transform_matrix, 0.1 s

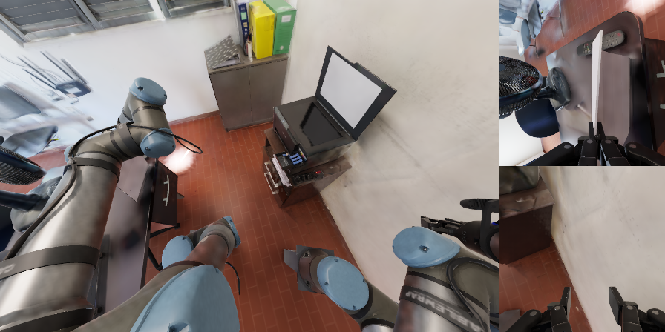R 195 -542 160, 42 -26 -87, -5 -96 27, 50. L 309 529 244, -21 73 -65, 10 -65 -76, 3. Camera 75 -6 651, 46 11 -88, 12 -99 -6
right matrix: 0.904 -0.048 0.425 0.195 0.073 -0.962 -0.264 -0.542 0.421 0.270 -0.866 0.160; gripper: 0.050
left matrix: 0.973 0.096 -0.210 0.309 0.221 -0.645 0.731 0.529 -0.066 -0.758 -0.649 0.244; gripper: 0.003

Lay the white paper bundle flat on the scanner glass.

right matrix: 0.905 -0.048 0.423 0.195 0.073 -0.962 -0.265 -0.542 0.420 0.270 -0.867 0.160
left matrix: 0.995 -0.001 -0.095 0.344 0.070 -0.670 0.739 0.494 -0.065 -0.743 -0.667 0.301; gripper: 0.000
